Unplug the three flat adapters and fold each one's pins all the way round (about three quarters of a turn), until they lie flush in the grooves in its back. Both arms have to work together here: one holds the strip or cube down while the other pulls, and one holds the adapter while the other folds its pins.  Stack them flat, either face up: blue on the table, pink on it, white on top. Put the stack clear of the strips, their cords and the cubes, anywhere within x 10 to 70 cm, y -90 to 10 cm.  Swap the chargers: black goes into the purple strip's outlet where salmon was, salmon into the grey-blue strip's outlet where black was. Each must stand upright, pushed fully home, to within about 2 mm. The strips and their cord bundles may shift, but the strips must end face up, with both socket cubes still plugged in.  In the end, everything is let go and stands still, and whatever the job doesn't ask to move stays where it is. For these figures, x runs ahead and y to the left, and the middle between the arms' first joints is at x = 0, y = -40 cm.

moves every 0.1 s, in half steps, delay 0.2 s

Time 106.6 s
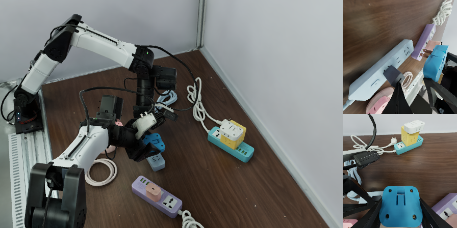C547 R492698408565567536542508409065 L481707422499575434503434425000

R493492510504496506490 L484602541533498518500
R493492510504496506490 L484602541533498518500
R493492510504496506490 L484602541533498518500
R493492510504496506490 L484602541533498518500
R494492508504496506490 L484602541533498518500
R496490508 L484602541533500518500
R498488506 L484602541533498518500
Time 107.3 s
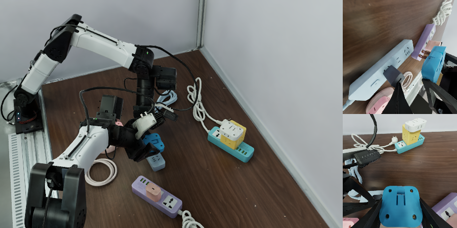C547 R492698408563568537543509410065 L481707422499575434503434425000

R498488506 L484602541533498518500
R500488504 L484602541533498518500
R502492500 L484602541533498518500
R502496498 L484602541533498518500
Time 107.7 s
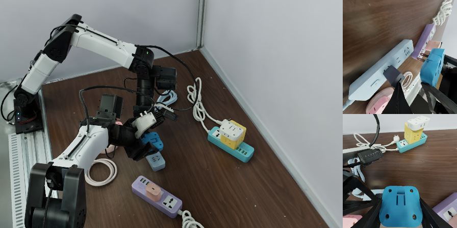C547 R491698409562569538543511411065 L481707422499575434503434425000

L484602541533498518500
L484602541533498518500
L484602541533500518500
L484602541533498518500
L484602541533498518500
L482602541533498518500
L484602541533500518500
L484602541533500518500
L484602541533498518500
R489484491504502500490 L488574529523500513500
R477472483508502504490 L493546516515500509500
R475466479510502503490 L497534510508500506500
R479466481521502509490 L500506498500500502500
R483474489531502514490 L505480486490500497500
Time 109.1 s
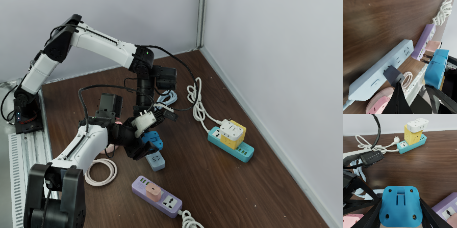C547 R491695408562568539543512411065 L481707422499575434503434425000

R488488495533502516490 L509468481488500495500
R494486504541502520490 L509470483488500495500
R501478512551502523490 L509472487490500495500
R507472512558502527490 L509474491492500494500
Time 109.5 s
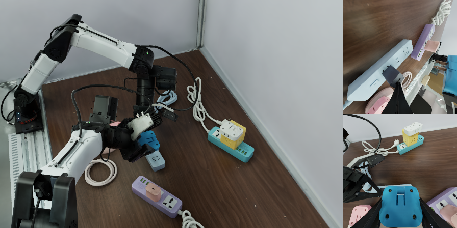C547 R488691404559567545542522412065 L481707422499574433503433426000

R511466513564502528490 L509476491494500494500
R511460517568502528490 L510476493494500494500
R505458522568500528490 L510476493494500494500
R503458522568500528490 L511454511494500494500
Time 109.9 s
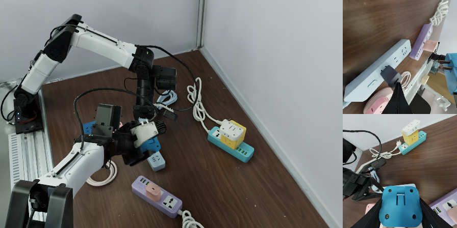C547 R490688402553562557537543418065 L481706421499573432503432427000

R503456522568500528490 L510432529496500494500
R505454520570500528490 L507416542501504488500
R505452518570498528490 L497416554509506483500
R505448516570498528490 L489438543517512475514
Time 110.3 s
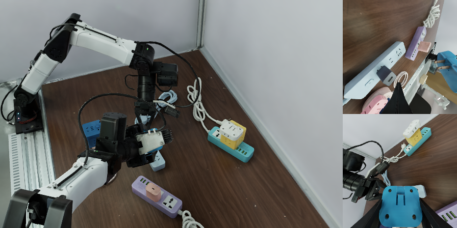C547 R492685401548552571529566431065 L484701422501572430501430428000

R505444516572498526490 L485462525526516468507
R505440514572498526490 L489484513532518460506
R505440512572496526490 L493502508536520458500
R505438510572496526490 L498514504537520456500
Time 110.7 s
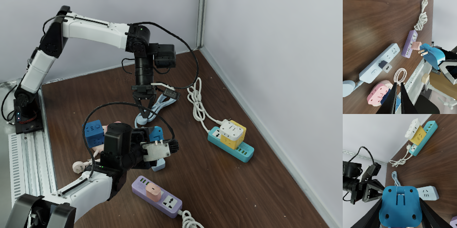C547 R494682400545537581519585450065 L484689426508573433490433426007

R504436508572496526490 L508514506539520452500
R502438506570496524490 L513514509539518450508
R502446506568496524490 L517510511539518448508
R498466504549494517490 L521506511539516446506
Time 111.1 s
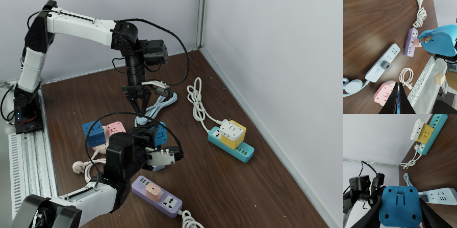C547 R497677399544519588508597475065 L481686424517579441471447421006

R498486506533494512490 L523504511539516446500
R494506506516494507490 L523504509539516446505
R494516508510494505490 L525502511539516446505
R494524508504494504490 L527502510539516444500
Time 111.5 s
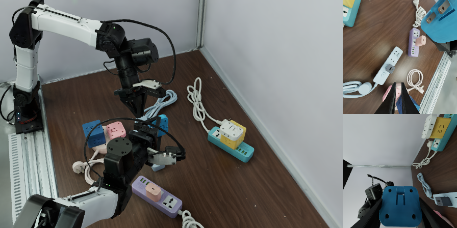C547 R498669398544502590501600497065 L480684423529581450453466418013

R494528508502494504490 L529500510539514444500
R494528506500494504490 L529498510539514444505
R496516502 L531494510539514442505
L531492510539514442500
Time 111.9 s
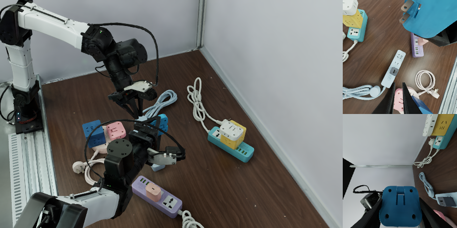C547 R498670399543501590500600499065 L479683422543579457440489421017

R500490500 L531492510539512442500
R500492500 L531488508539512442506
L533486508536512440506
L533484508536512440508
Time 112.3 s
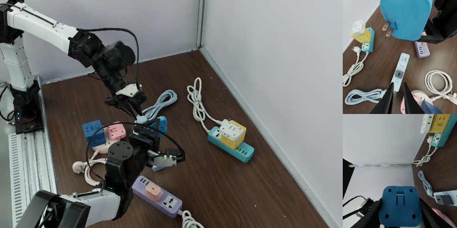C547 R497672399542500591499600500065 L479682420556573462433514427022

L533482510536510440505
L531478508536510440500
L530476506534510438500
L528474506534510438505
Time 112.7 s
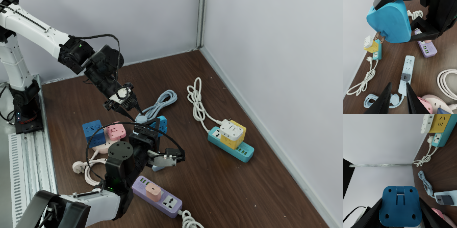C547 R497672399542500591499600500065 L479681419568564465432539438030

L528472506534510438505
L528468504534510438500
L526466504532510438500
L524464503532510438500
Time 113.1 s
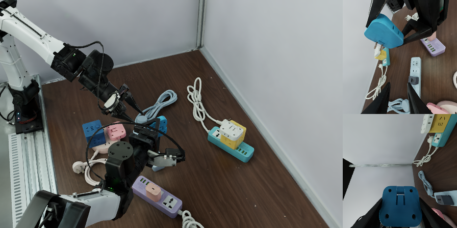C547 R497672399542500591499600500065 L478680417578552466438562452035

L520464503532510436500
L520462503530510436500
L518460503530510436500
L516458503528508436500
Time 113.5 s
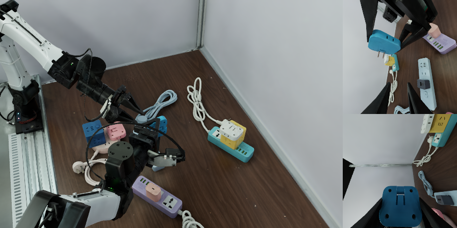C547 R497672399542500591499600500065 L479678415585538463450580467035

L514462499528510438500
L512470497530512440500
L512480495531512442500
L525486488527510450500
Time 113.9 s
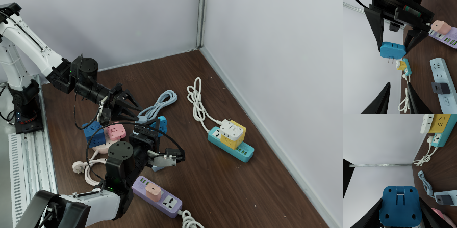C547 R497672399542501591499600500065 L478674414589519459471594482035

R500496500 L537488488521506457500
R500496500 L543488489516502465500
R500496500 L546482495508498473500
R500494500 L546472499503494478500
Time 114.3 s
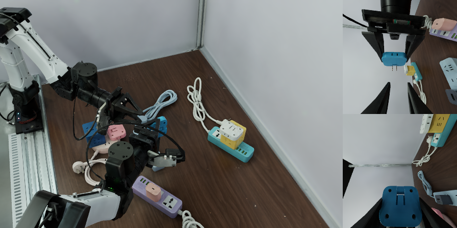C547 R497672399542501591499600500065 L480674410587509452488599496035

R500496500 L542472503501492482500
R500496500 L539484508499492486500
R500496500 L537496508499492490500
R500496500 L537500508500490494500
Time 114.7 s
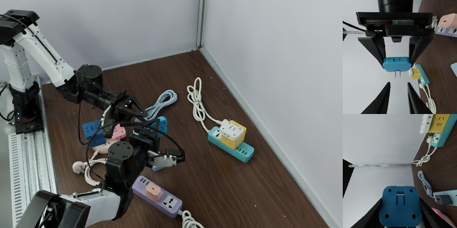C547 R497672399542501591499600500065 L483672407586503450495600499035

R500496500 L537498508500490494500
R500496500 L531496510500490494500
R500496500 L525502515500490494500
R500496500 L521508515500490496500
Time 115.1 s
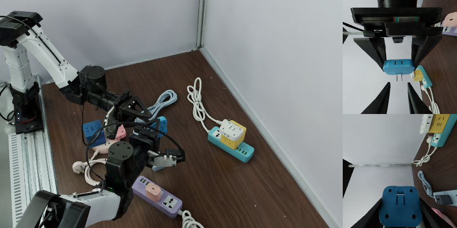C547 R497672399542501591499600500065 L486671406586502449497600498035

L521510515500490498500
R500496500 L521508515500490496500
L519506517500490496500
R500496500 L519504517500490496500
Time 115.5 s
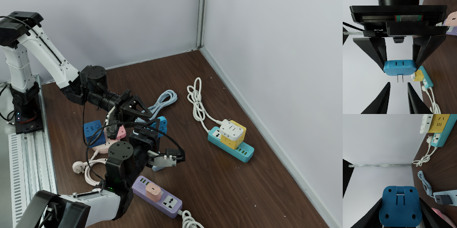C547 R497672399542501591499600500065 L487671406586502449497600498035

L513496515500492496500
R500496500 L509490511500494496500
L504490504
L500494502
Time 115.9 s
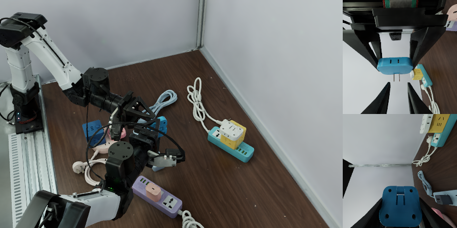C547 R497672399542501591499600500065 L489673407587502451497600499035

hold
hold
hold
hold
